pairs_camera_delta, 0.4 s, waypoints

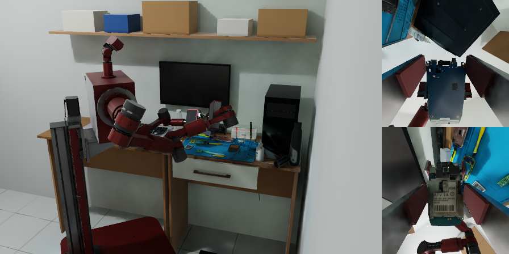R 98 -40 2011, -28 18 94, -11 97 -22, 52. L 110 -26 2063, 91 1 -42, 12 -96 23, 55. Camera 848, 0 -94 -34

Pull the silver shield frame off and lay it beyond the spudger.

R: position x=+4 y=+0 z=-4 rotation rx=-0.1 ry=+0.1 rz=-0.1 grip=-5 | L: position x=+0 y=+0 z=+0 rotation rx=-0.1 ry=+0.0 rz=+0.1 grip=-12
